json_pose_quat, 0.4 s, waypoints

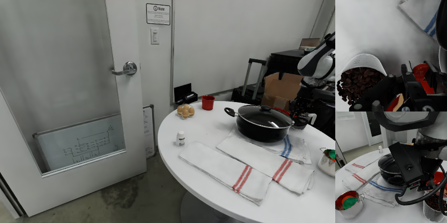R 547 -280 82, 5 21 -98, 51 84 20, 20. Camera 329 714 500, 72 -53 -46, -59 -81 1
{"arm": {"position": [0.547, -0.280, 0.082], "rotation": [0.006, -0.264, -0.958, -0.107], "gripper": 0.020}}

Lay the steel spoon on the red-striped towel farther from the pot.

{"arm": {"position": [0.545, -0.286, 0.125], "rotation": [0.007, -0.265, -0.959, -0.106], "gripper": 0.000}}
